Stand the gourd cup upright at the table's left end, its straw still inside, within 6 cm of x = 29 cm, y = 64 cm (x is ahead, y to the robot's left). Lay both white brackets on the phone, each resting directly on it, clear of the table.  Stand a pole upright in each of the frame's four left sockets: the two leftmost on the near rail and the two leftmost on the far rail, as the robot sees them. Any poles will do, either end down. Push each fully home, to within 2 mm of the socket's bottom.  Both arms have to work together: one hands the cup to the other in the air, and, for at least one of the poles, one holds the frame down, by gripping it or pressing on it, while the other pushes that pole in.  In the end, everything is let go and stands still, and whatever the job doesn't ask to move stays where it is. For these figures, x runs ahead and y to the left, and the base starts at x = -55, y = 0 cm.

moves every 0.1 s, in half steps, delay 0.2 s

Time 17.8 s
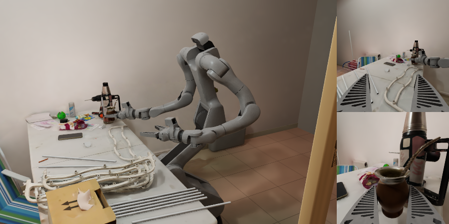C521 R384707802410519538539501592085e541663753 L473681649423513562563500578119e613640618 E500533

R560496395501466496500
R560496397501466498500
R558492397503466499500
R558488397502468501500
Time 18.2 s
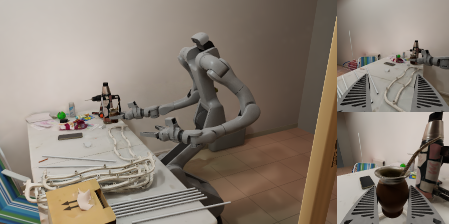C521 R393705780403521515515501599085e557659758 L473681649423513562563500578119e613640618 E500533

R556488396502466501500
R556488396503466499500
R554486395503466499500
R555486393502466501500
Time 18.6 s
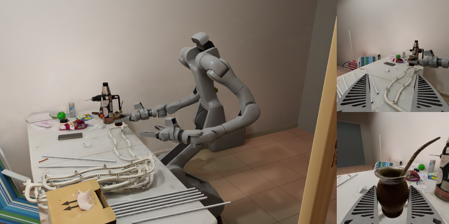C521 R403703757403521492492501600085e567654763 L473681649423513562563500578119e613640618 E500533

R555486393502464501500e531478520
R555486393502464501500e525480520
R556486396502466501500
R555486392502466501500
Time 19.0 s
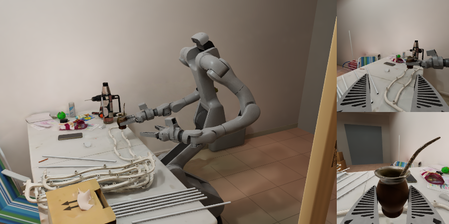C521 R413700735408521468467501595085e573649769 L473681649423513562563500578119e613640618 E500533

R555486392500466500500
R555486393500466500500
R555488393502464501500
R555490393502464501500
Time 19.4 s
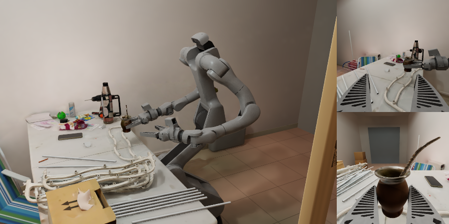C521 R423697712418520447446502584085e574647774 L473681649423513562563500578119e613640618 E500533

R555490393502466501500
R553486393502466501500
R551486392502466501500
R548486395502466501500
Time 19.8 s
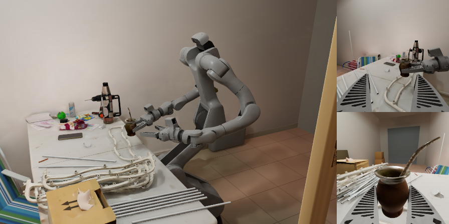C521 R433695692431520430429502570085e571648778 L473681649423513562563500578119e613640618 E500533

R546486399502466501500
R535488423501474503500
R524492445501482503500
R521496452502486501500
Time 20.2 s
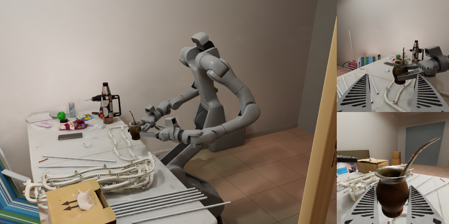C521 R443692670449520416415501552085e565650780 L473681649423513562563500578119e613640618 E500533

R523496453502484501500
R513496471501490503500
R503498490
hold
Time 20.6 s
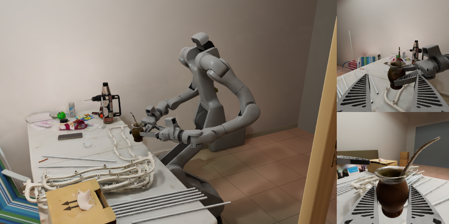C521 R447691663456520412411501545085e562652780 L473681649423513562563500578119e613640618 E500533

hold
hold
hold
hold
hold
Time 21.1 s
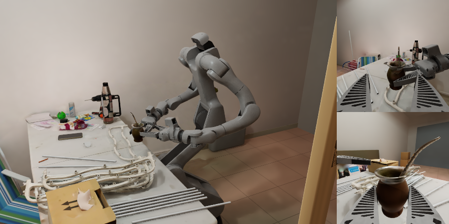C521 R447691663456520412411501545085e562652780 L473681649423513562563500578119e613640618 E500533

hold
L494502506500500500494
L487504515500500500494
L470506535500498500488
L455508549500498500488
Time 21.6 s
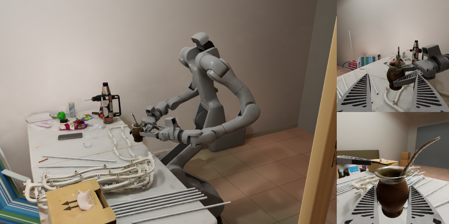C521 R447691663456520412411500545085e562652780 L473682651423513562563500578113e611641619 E500533

L447506557502498501490
L443506555
L443504547
L446504538
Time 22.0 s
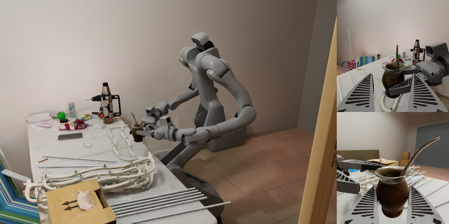C521 R447691663456520412411500545085e562652780 L463685662422513562562500578098e607646621 E500533

L461504525
L472502516
L485502508500500500494
L493502502500500500494
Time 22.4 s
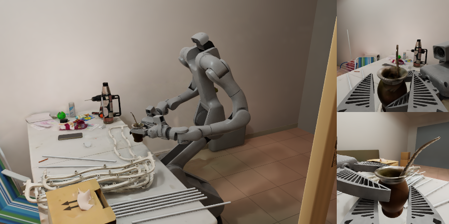C521 R447691663456520412411500545085e562652780 L455685668422512561562500579096e601651622 E500533

L498502499498500499488
L499502502498500499488
L499500502500500500488
L499500502500500500488
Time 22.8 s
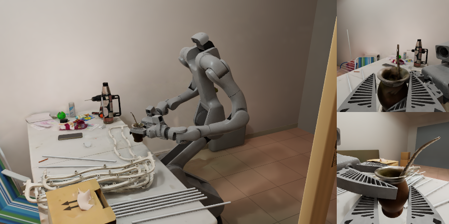C521 R447691663456520413411500545085e562652780 L455685668422512561562500579079e600651622 E500533

L500500500500500500488
L500500500500500500488
L500500500500500500494
L500500500500500500494
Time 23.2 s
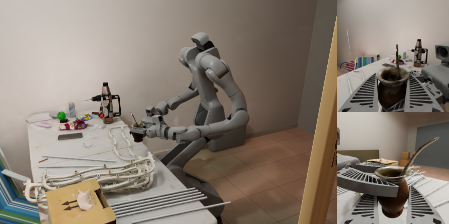C521 R447691663456520413411500545085e562652780 L455685668422512562562500578076e600651622 E500533

L500500500500500500494
L500500500500500500504
hold
hold
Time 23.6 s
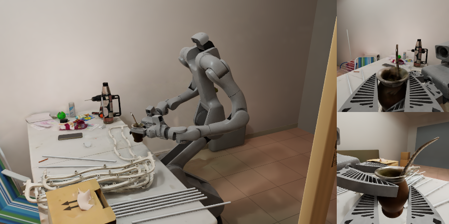C521 R447691663456520413411500545085e562652780 L455685668422512562562500578076e600651622 E500533

R500500500500500500520
R500500500500500500520
R500502500500500500513
hold
hold
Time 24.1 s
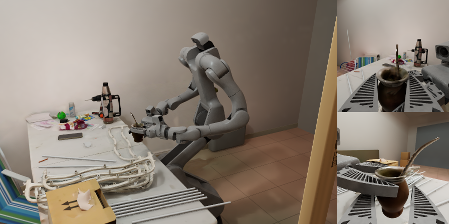C521 R447691663456520413411500545103e562652780 L455685668422512561562500579076e600651622 E500533

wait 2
R505500510
R511500518
R524506545
R534508565
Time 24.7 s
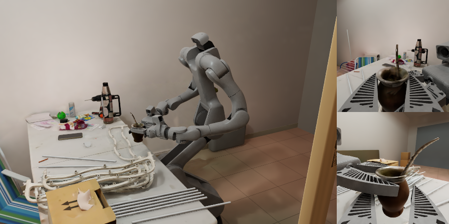C521 R448691665456520413411500545103e564650782 L455685668422512561562500579076e600651622 E500533

R529514589500506494494
R521520605500512492494
R486524605502522488488 L507498492500496500500
R452526598504532482488 L512498483500494500500
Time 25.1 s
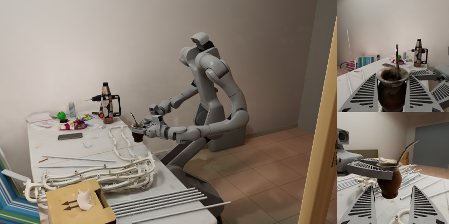C521 R451693683451522415414502550095e569645786 L455686668422512561562500579076e601650623 E500533

R432524596504538480488 L528494463500486500500
R430524595504538480488 L540490446500478500500
R430524597504538482488 L560490431502472501500
R430522597504538482488 L571490420502468501500
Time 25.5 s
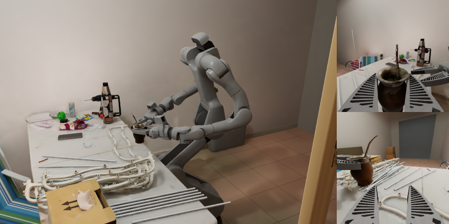C521 R437698704435531430429509570075e574642786 L461685660415513552552501585076e610645627 E500533

R430522595504538482490 L577492415502466501500
R428522595504538482494 L578490413502464501500
R426520594503536482500 L576492411500464500500
R426518594503536482500 L575494408501466498500
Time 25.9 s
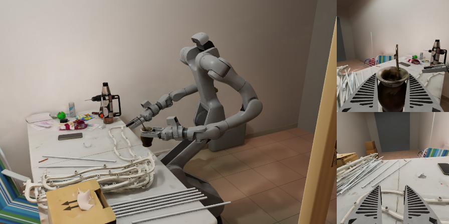C521 R424703722424540448449514585062e573644782 L473683645406512533533501594076e623636635 E500533

R425516592503538484500e463544453 L572496405503466499500
R426516590503538484500e450550445 L569498402502466501500
R426516590501536484500 L565506399500466500500
R426514590503536484500 L562510396500466500500
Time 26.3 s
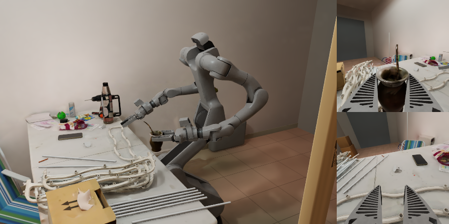C521 R409708743419551471475515596062e565651775 L487682627401512510510500599076e631626646 E500533

R426516590503536484500 L558512395500468500500
R424514587501536484500 L556514394500470500500
R422514587501536484500 L550518394500470500500
R423514585502536486500 L546520393500470500500
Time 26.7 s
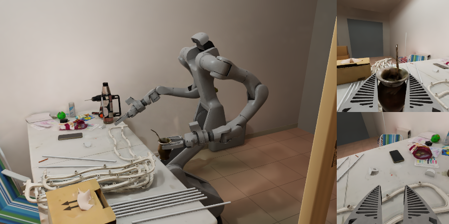C521 R395712764421561493502513599062e548660765 L499685607402513488488500599076e633623652 E500533

R424514583502536486500 L541522391499472502500
R423514585501536484500 L539524391497474501500
R424512583500536485500 L537524390497474501500
R425510579502534486500 L537522390499474502500
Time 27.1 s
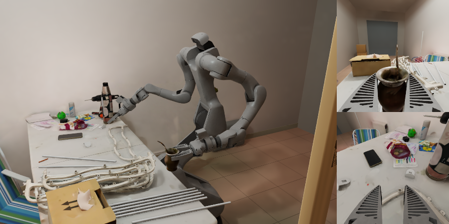C521 R382717785430570515529509595062e524663754 L507691586406513469469500595076e631626653 E500533

R441508561502526488500 L535524389499474502500
R455502544500520492500 L535526389499472502500
R463502543502518492500 L536526392499472502500e478530476
R465502544502516494500 L537526390500474500500e477530472
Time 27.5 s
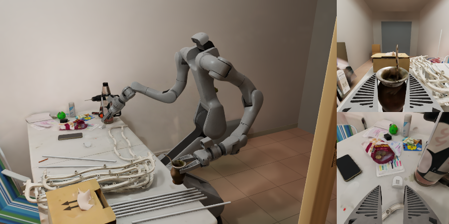C521 R370721799442576530549503587062e500659747 L515698562415513450449500586076e626633651 E500533

R479498527501510498500 L535524389498476499500
R493494515 L535526389499474502500
R500498506 L532530399499476502500
R502500507 L530532405499478502500
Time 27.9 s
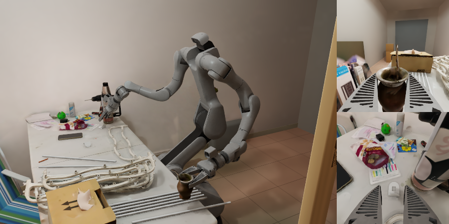C521 R367720803444576533553502585062e492656746 L522704541425513435435500576076e621640646 E500533

R504500508 L520544431499484502500
R504500508 L510552455499490502500
R503500505 L503548478
L499540489
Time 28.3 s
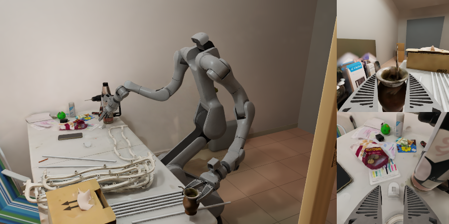C521 R367720804445576533554502584062e492656746 L526715530432513428428499569076e613646641 E500533

L497526495
L497514495
L499506496
L503506499
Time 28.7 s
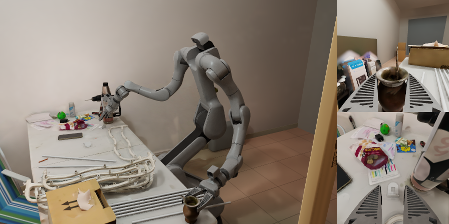C521 R367720804445576534554502584062e492656746 L525720529432512428427499569076e608650638 E500533

L504506499
L504506499
L504506499
L504506499
L504506499
L504506499
L504506499
L504506499
L504506499
L504506499
L504506499
L504506499501498498524
L504506499501498498524
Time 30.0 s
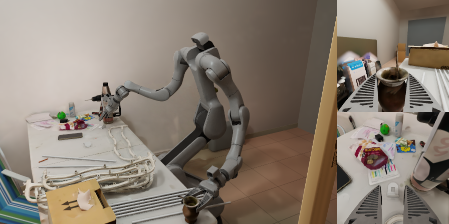C521 R367720804445576534554502584062e492656746 L525720529432512428427500569080e608650638 E500533

L504502499501500498515
hold
hold
hold
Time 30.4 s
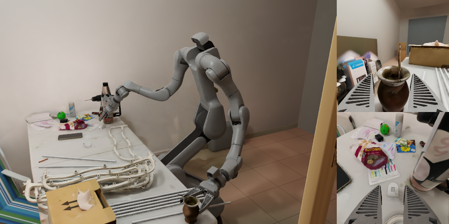C521 R367720804445576534554502584062e492656746 L526720529432513428427500569098e608650638 E500533

hold
L505498506
L509498511
L524496524
L533492535
L545490550
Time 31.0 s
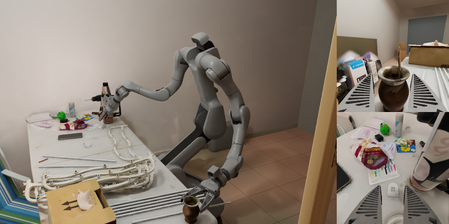C521 R367720804445576534554502584062e492656746 L529720532432513428427501569098e611648641 E500533

L553488557
L550490554
L542492547
L528494532
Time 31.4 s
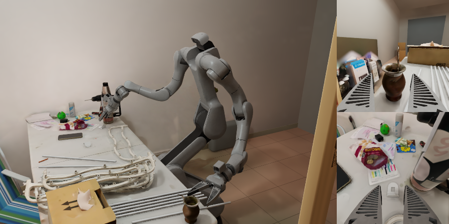C521 R367720804445576534554502584062e492656746 L538717541432513428427501569098e615645647 E500533

L517494520
L507496511
L502498507
L499498504
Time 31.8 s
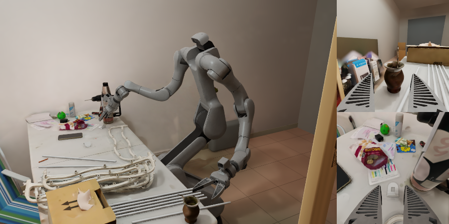C521 R367720804445576534554502584062e492656746 L541717545432513428427501569098e618643650 E500533

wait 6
R497510501
R497518501
R495538503500502500500
R491554501
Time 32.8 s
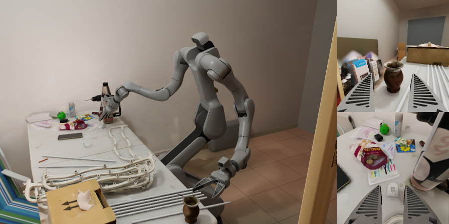C521 R367723805445576534555502584062e492656747 L541717545432513428427500569098e618643651 E500533

R492558500
R494552500
R494538498
R497526497
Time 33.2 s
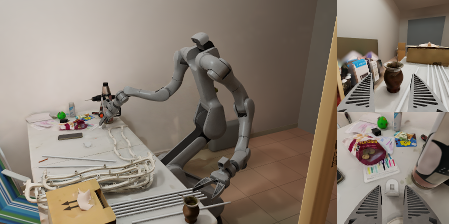C521 R366734805446576535556502583062e492656747 L541717545432513428427500569098e618643651 E500533

R495510496
R495502496
R495498496
R493498496
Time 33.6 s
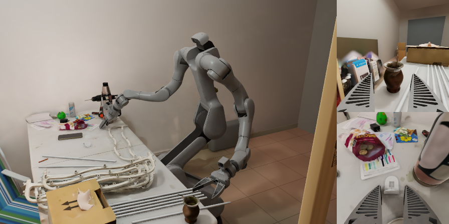C521 R367737806446576535556502583062e492656748 L541717545432513428427500569098e618643651 E500533

R493498496
R495496496
R497496497
hold
hold
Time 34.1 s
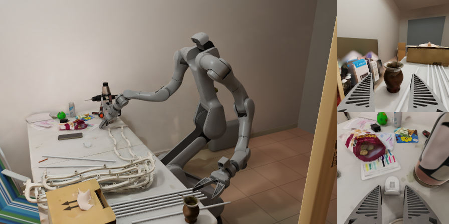C521 R366737805445576535555502583062e492656748 L541717545432513428427500569098e618643651 E500533

hold
R501500498500500500495
R500500500500500500495
R500502500500500500493
R501502498500500500493
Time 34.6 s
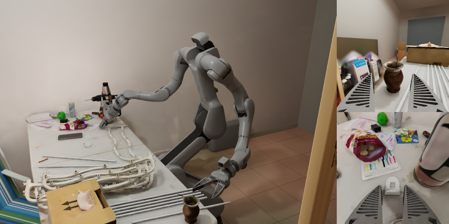C521 R366737805445576534555502583057e492656748 L541717545432513428427500569098e618643651 E500533

R500500500500500500493
R500500500500502500493
R500500500500502500493
R501500503500500500493
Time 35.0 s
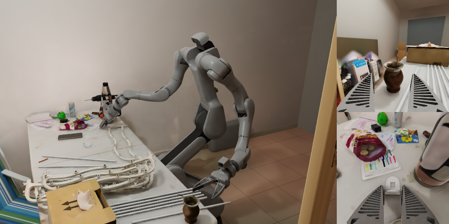C521 R366737805445576534555502583045e492656748 L541717545432513428427500569098e618643651 E500533

R501500503500500500493
R501500503500500500493
R502502501500500500493
R502502501500500500493
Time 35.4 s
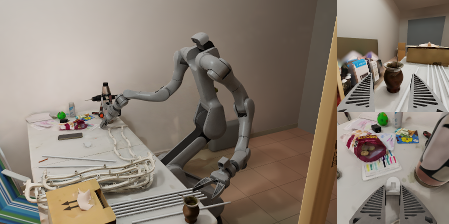C521 R365736805445576534555502583036e492656747 L541717545432513428427500569098e618643651 E500533

R502502501500500500493
R500502500500500500495
R500500500500500500495
R500490500500500500507
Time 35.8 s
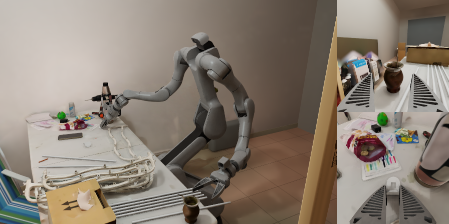C521 R366737805445576535555502583035e492656747 L541717545432513428427500569098e618643651 E500533

R500480500
R502458501
R503440497
R484430470498488499500
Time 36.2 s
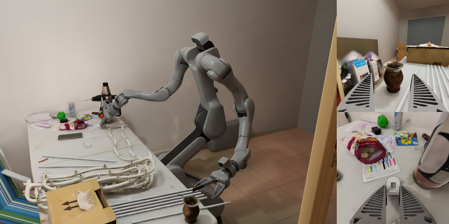C521 R365732806445576535555502583035e492655748 L541717545432513428427500569098e618643651 E500533

R467432446498476499500
R449456429498468499500
R442484423500462500500
R444498424500462500500
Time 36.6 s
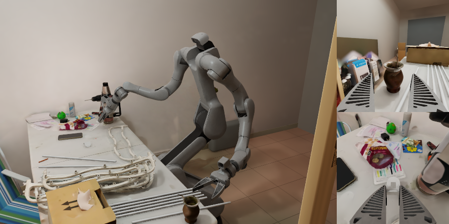C521 R358721794440576524540502592035e489654750 L541717545432513428427500569098e618643651 E500533

R446500431500464500500
R452498441500470500500
R457494457499474502500
R469492473501482503500
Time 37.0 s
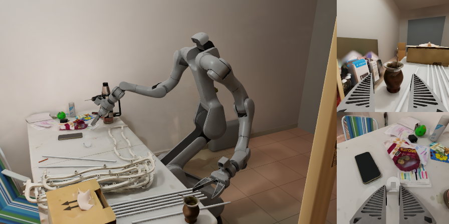C521 R348722777437577508515503599035e485652756 L541717545432513428427500569098e618643651 E500533

R478492489501490503500
R485494493
R491494501
R494494500
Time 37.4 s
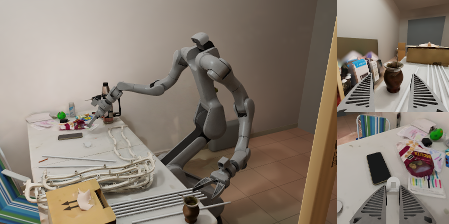C521 R344722774436577504509503600035e483650758 L541717545432513428427500569098e618643651 E500533

R494494498
R496494499
R498496499
hold
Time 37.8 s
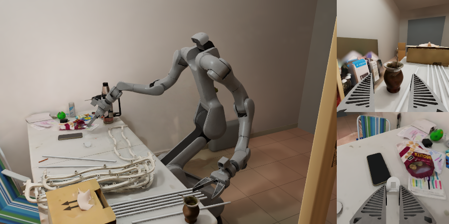C521 R344722774436576504509503600035e483650758 L541717545432513428427500569098e618643651 E500533

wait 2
B501496505
B501492510
B502487515
B502483517
B502480518
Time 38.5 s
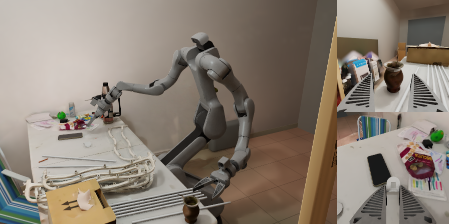C521 R342721773435576503507503600035e482650759 L542717546433513427427500568098e617643653 E500533

B502479518
B502478518
B502478518
B501478518
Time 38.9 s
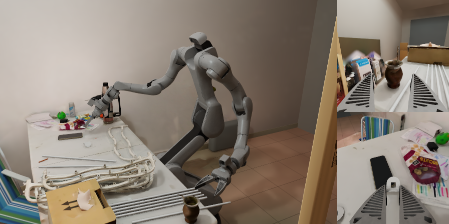C521 R336721770435576500503503600035e476650762 L546717552436513424424500565098e616643661 E500533

B501479518
B501479518
B501479518
B501479518
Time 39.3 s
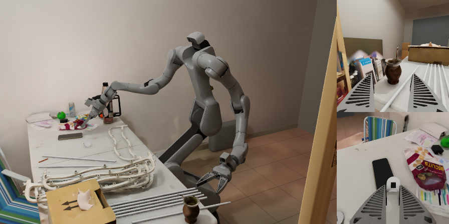C521 R332721769435576498500503600035e472650765 L548717557438513422422500562098e615643669 E500533

B501479518
B501478518
B501478519
B501478518
